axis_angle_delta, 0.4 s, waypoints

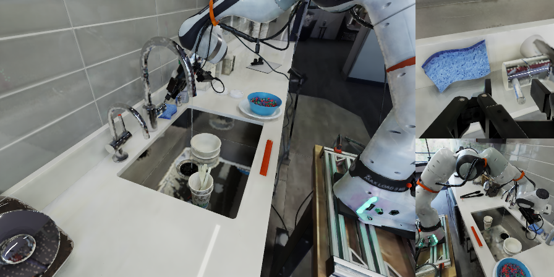R 752 -150 285, 42 32 -85, -5 94 32, 51. Camera 302 552 685, 28 -75 -60, -92 -39 6

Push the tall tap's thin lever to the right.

position: 1.5 0.0 -0.4; rotation: -0.37 -0.93 0.01 2.2; gripper: 5.0
